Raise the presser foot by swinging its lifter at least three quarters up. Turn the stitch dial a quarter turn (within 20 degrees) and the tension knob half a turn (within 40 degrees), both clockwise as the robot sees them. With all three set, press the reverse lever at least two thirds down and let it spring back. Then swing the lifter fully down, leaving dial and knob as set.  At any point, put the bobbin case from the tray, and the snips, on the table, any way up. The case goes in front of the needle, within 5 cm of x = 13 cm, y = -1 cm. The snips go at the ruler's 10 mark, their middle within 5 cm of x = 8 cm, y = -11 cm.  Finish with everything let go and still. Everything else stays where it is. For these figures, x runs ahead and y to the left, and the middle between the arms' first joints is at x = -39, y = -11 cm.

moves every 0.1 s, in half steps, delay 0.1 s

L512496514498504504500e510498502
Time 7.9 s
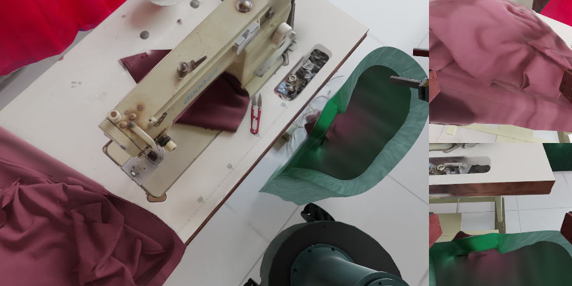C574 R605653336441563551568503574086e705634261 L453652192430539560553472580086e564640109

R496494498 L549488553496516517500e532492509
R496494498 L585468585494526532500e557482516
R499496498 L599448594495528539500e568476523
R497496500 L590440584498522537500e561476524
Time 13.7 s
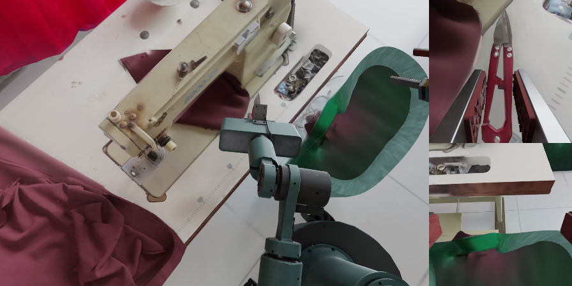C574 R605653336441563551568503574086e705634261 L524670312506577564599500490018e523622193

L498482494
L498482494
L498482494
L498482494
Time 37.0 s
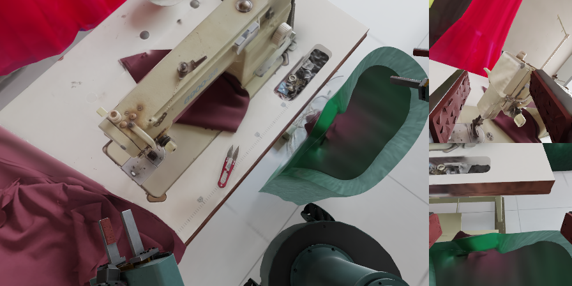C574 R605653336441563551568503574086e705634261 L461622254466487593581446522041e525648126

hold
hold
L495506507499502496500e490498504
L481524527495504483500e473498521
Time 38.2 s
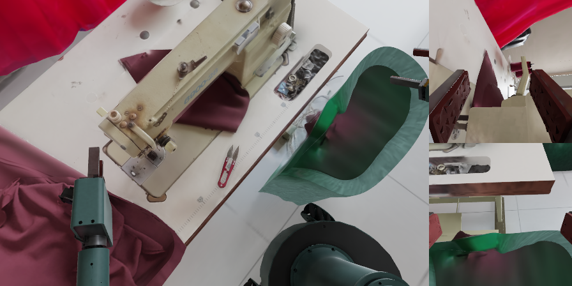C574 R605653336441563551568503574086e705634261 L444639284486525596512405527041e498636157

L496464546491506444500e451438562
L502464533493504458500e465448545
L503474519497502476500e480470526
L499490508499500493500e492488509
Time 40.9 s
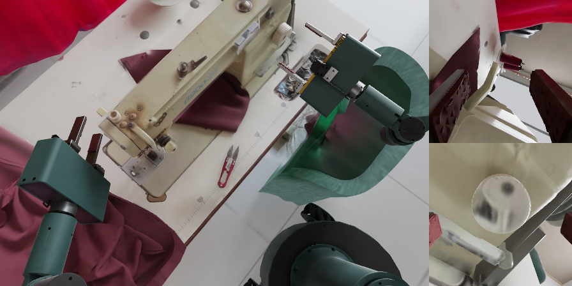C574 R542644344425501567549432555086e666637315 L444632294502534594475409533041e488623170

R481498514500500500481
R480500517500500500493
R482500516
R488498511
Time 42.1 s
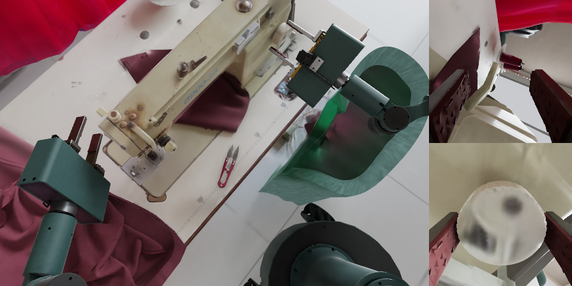C574 R535643349425500567548431555054e661636316 L444632294502534594475409533041e488623170

R500500500500500500487
R500500500465500530490
R500500500432500560490
R499500498426500565490
R500500500426500565490
R500500500426500565490
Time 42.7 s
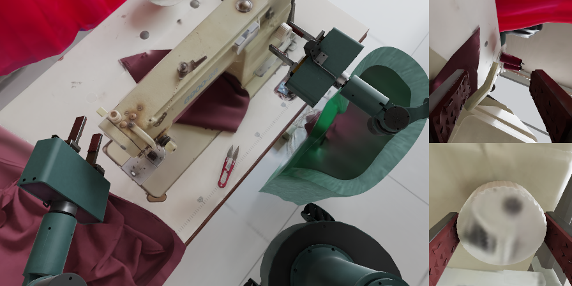C574 R535644349425501566566500575054e662638313 L444632294502534594475409533041e488623170

R500500500426500565490
R500500500426500565490
R500500500426500565490
R500500500461500534514
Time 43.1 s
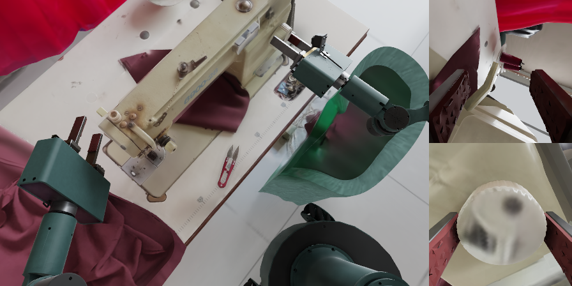C574 R535644349425501566547570553054e662640309 L444632294502534594475409533041e488623170

R500500500494502505513
R500500500500502500505
hold
hold
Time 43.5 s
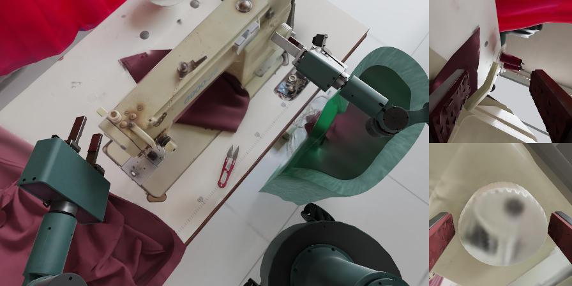C574 R535644349425500567546573551067e662641307 L444632294502534594475409533041e488623170

hold
R505500496
R509500492
R512500492
R509500492
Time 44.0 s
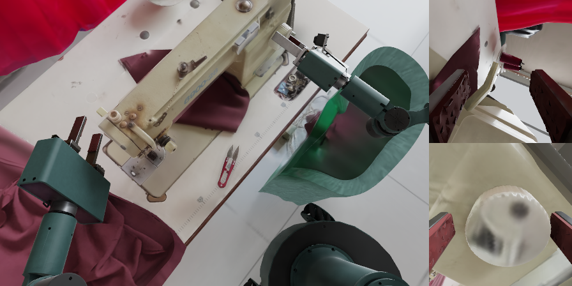C574 R536643348425500567545573551067e662641307 L444632294502534594475409533041e488623170

R508500493
R506498495
R506498495
R506500495
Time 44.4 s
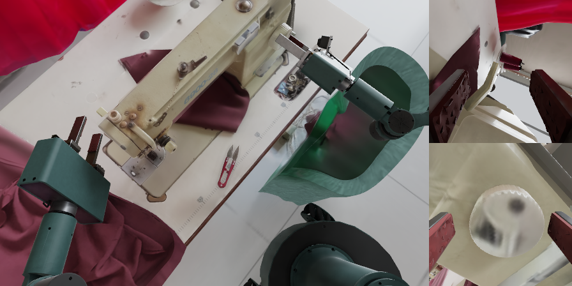C574 R537642347426500567545573551067e664641306 L444632294502534594475409533042e488623170

R505500496
R505500496
R503500497
R505492493
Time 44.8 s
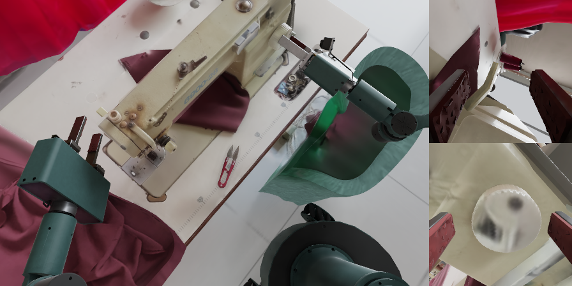C574 R538642346426500567545573551067e665641306 L444632294502534594475409533042e488623170

R511486488
R506492492
hold
hold
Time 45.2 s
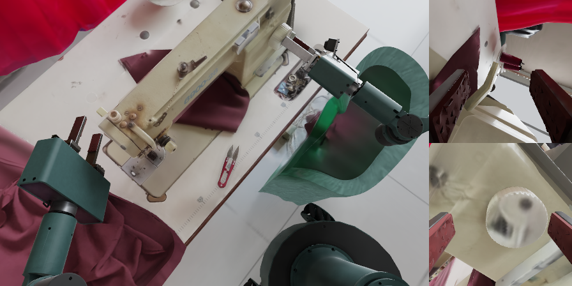C574 R539640344425499566545573551067e666641305 L444632294502534594475409533042e488623170

hold
R496504495502496485460
R492508491505490469460
R492510491505490469460
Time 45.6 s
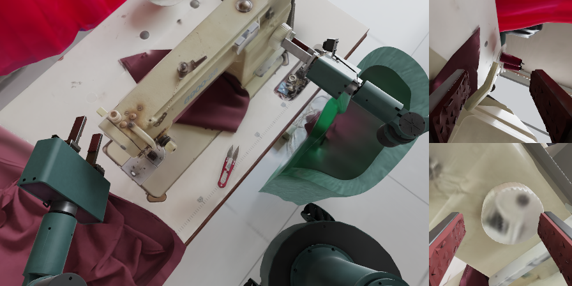C574 R539642343424508564552566554034e666641306 L444632294502534594475409533042e488623170

R492510491505492469466
R491508489503492468480
R489508491503490468500
R489508491505490469500
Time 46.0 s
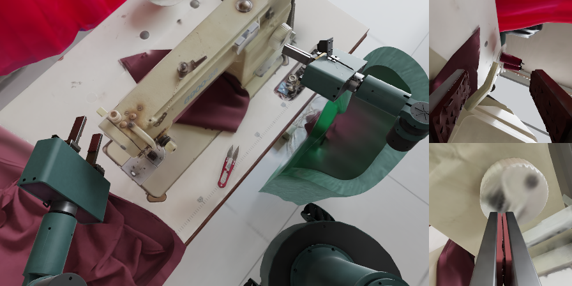C574 R537645341424525560563548561000e663640309 L444632294502534594475409533042e488623170

R492508491505492469500
R492508491506492468500
R491508489506490468500
R491508489503490468500
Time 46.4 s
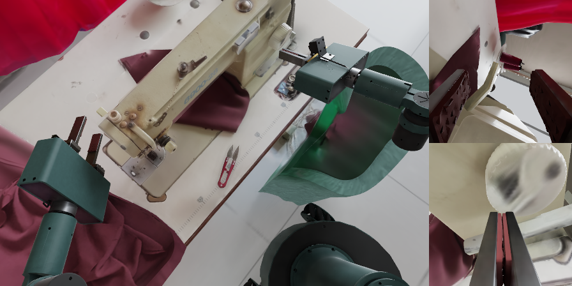C574 R536647340428541556569528567000e656637314 L444632294502534594475409533042e488623170

R489508491503492468500
R489506491506492468500
R489506491506492468500
R485510492504492475500
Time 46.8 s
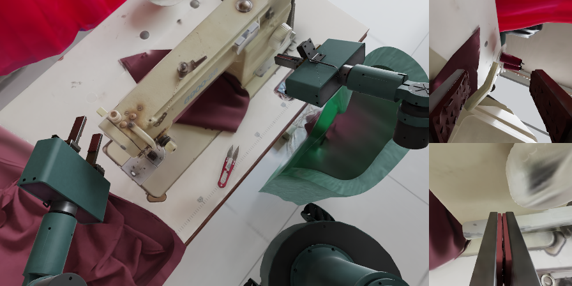C574 R534649337436555554569510572000e647634318 L444632294502534594475409533042e488623170

R479512494504494480500
R479512500502498487500
R477510501
R487506501
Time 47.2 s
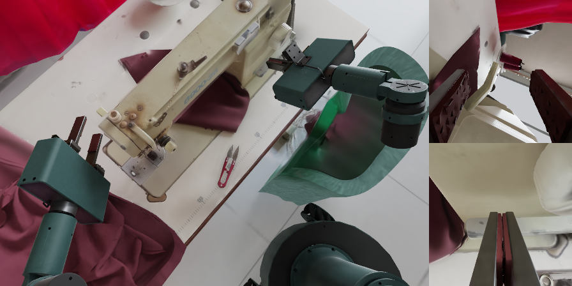C574 R529652337442562553567500574000e639631319 L444632294502534594475409533042e488623170

R490508501
R487512501
R490512501
R493512501
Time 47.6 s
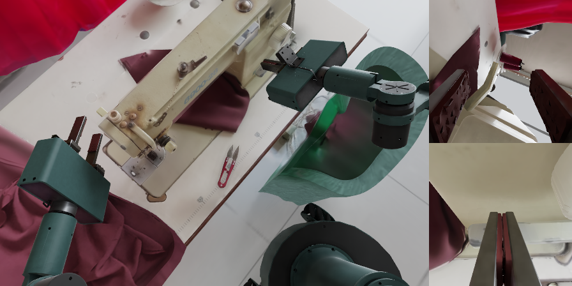C574 R527653338442561553567500574000e637630318 L444632294502534594475409533042e488623170

R497514500
R497512500
R497512500
R500512500
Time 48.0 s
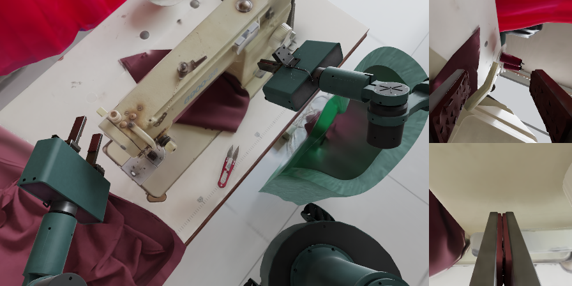C574 R526655338441561554567499574000e637631318 L444632294502534594475409533042e488623170

R500510500
R499510498
R499510498
R500508500
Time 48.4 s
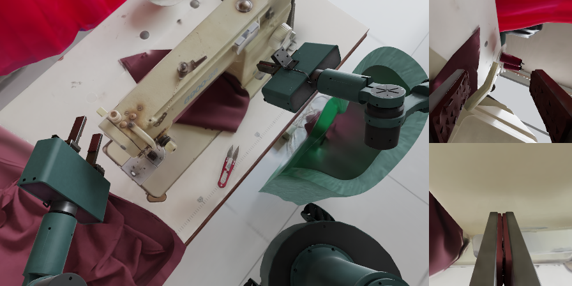C574 R526657338441561554567499574000e638631318 L444632294502534594475409533042e488623170

R502508499
R500506497
R499506498
R500508500
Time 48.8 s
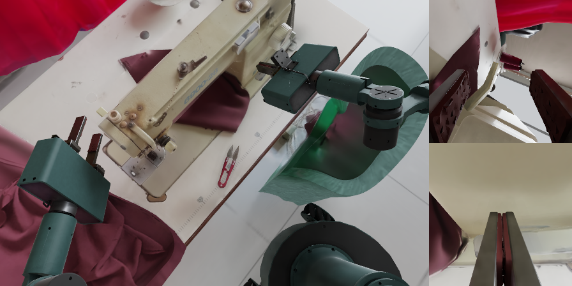C574 R526658338441561554567499574000e638631317 L444632294502534594475409533042e488623170

R500508497
R500506497
R500508500
R499508498
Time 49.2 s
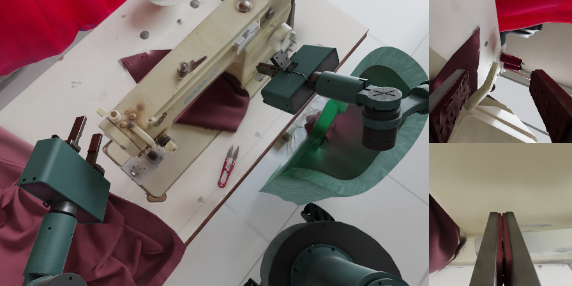C574 R526659338441561554567499574000e638631317 L444632294502534594475409533042e488623170

R500508497
R502508499
R500506500
R499504498
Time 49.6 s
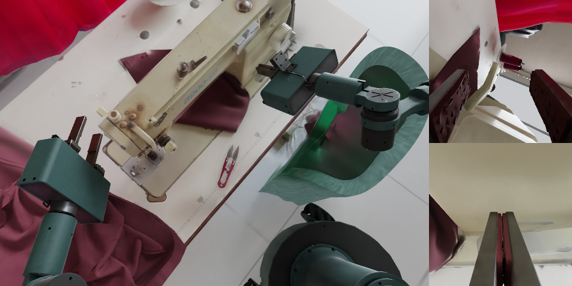C574 R526660338441560554567499574000e639632317 L444632294502534594475409533042e488623170

hold
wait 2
R502492499
R503480497
R502478496
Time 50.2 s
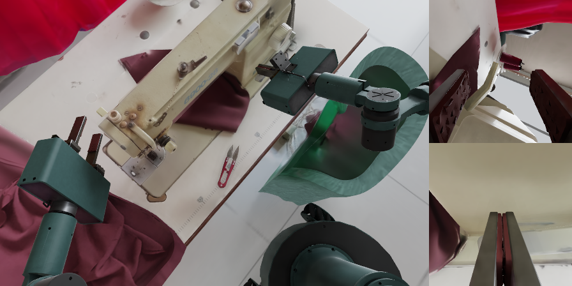C574 R526658338441560553567500575000e638631317 L444632294502534594475409533042e488623170

R503480497
R505480496499500498514
R506480495499500498507
R511484491500500500507
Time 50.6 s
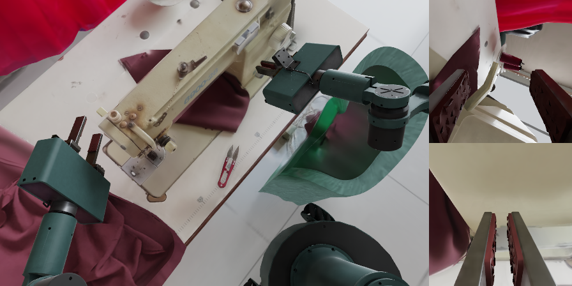C574 R526653336441561553566500575008e638631317 L444632294502534594475409533042e488623170

R513490491500500500507
R511494491
R509494492500500500510
R509494492500500500510
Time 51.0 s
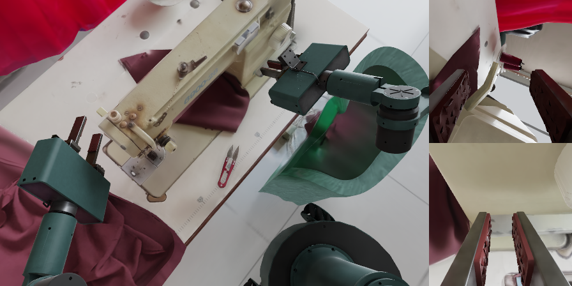C574 R529653334441562552567500574021e638631317 L444632294502534594475409533042e488623170

R508496493
R506496495
R506496495500500500511
R506496495500500500511
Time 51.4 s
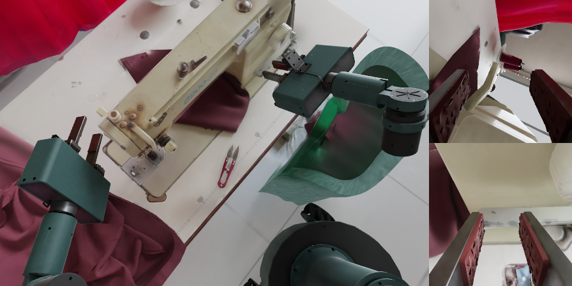C574 R531652333441562552567500575032e639632317 L444632294502534594475409533042e488623170

R506496495
R506496495
R505498496
R505498496
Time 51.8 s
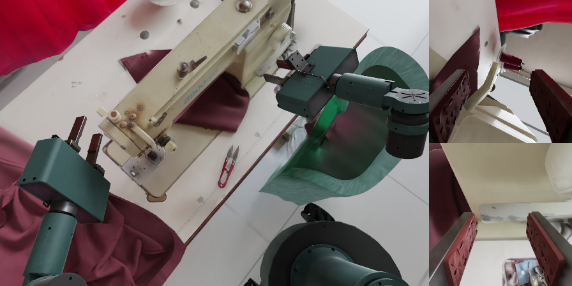C574 R532651332441562552567500574035e639632317 L444632294502534594475409533042e488623170

R508488493500500500505
R509480492500500500505
R506486495
hold
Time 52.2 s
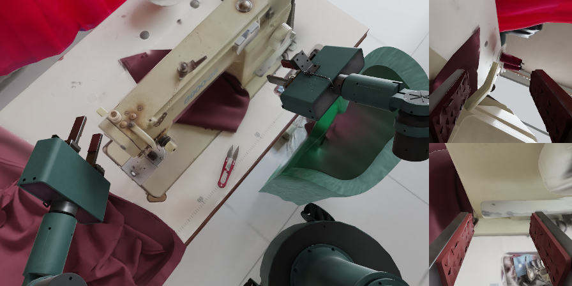C574 R534649331442562553567500574040e640632317 L444632294502534594475409533042e488623170

hold
hold
L502500511500500500460
L503500521502500499460
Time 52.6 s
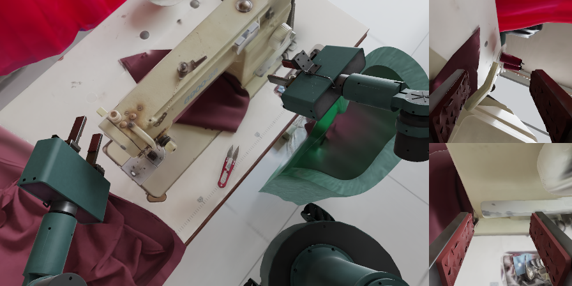C574 R534648331442562553567500574040e640632317 L444633294502534594475409534027e488622171

L506500524500502500473
L504498526500500500492
L504500526
L504502526
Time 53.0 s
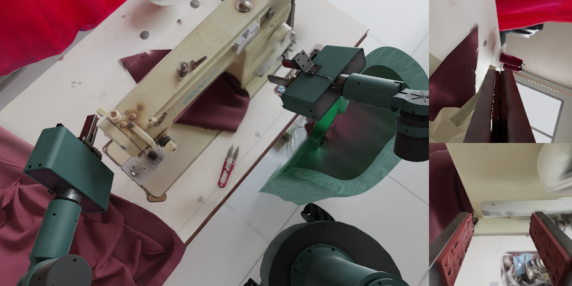C574 R534648331442562553567500574040e640632317 L445634300502534594474409533000e488620174

L499508520
L496516514
L496520511
L497522508
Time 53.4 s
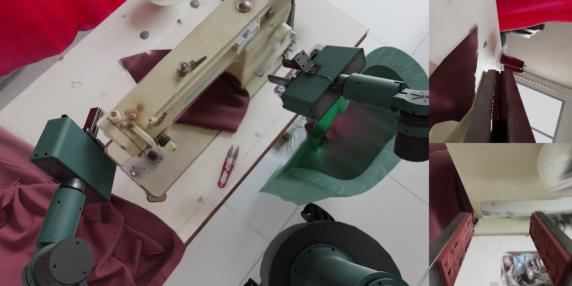C574 R534648331442562553567500574040e640632317 L445637303502534594475409534000e488618177

L497522505
L497524503
L500524500
L502524499
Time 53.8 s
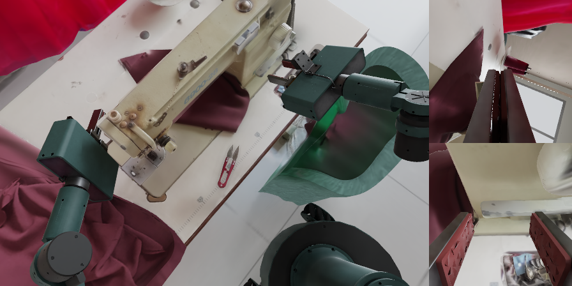C574 R534648331442562553567500574040e640632317 L444642304502534594475409533000e488617178

L503524497
L506524495
L511522491
L512520489
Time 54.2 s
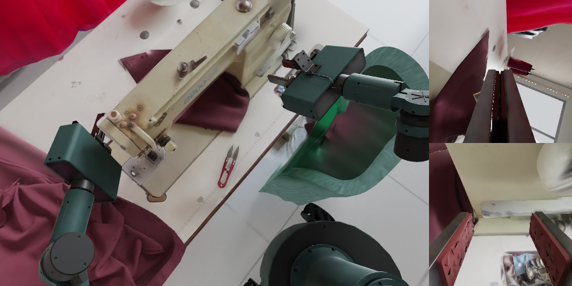C574 R534648331442562553567500574040e640632317 L445647303502534594475409533000e489619177

L517518485
L518512484
L501506486
L482498489
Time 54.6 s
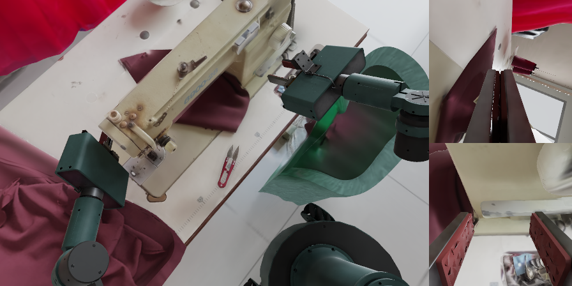C574 R534648331442562553567500574040e640632317 L447649300502534594475409533000e491622174

L482494486500502500514
L487494482500500500509
L492496488
L497498487500500500509
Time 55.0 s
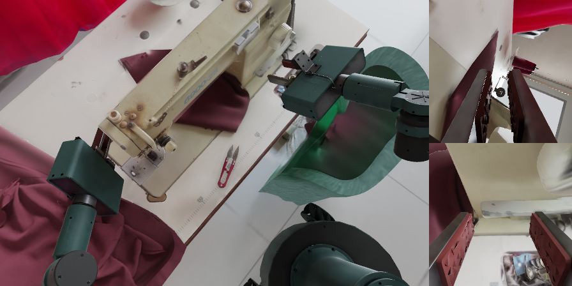C574 R534648331442562553567500574040e640632317 L445648298502534594475409533009e489623172

L498496483500500500510
L498498483
L498498486500500500511
L498496486500500500512
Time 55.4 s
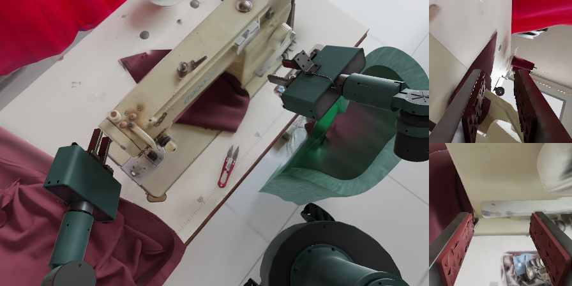C574 R534648331442562553567500574040e640632317 L444647294502534594475409533026e489624170

L499496487
L499496490
L498490486500500500510
L498486483500500500510
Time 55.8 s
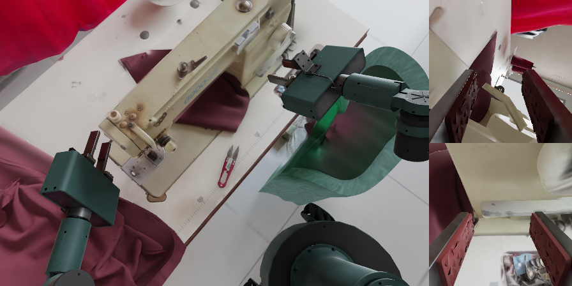C574 R534648331442562553567500574040e640632317 L444645292502534594475409533037e490626167

L500484482500500500513
L500482482500500500510
L499492490
hold
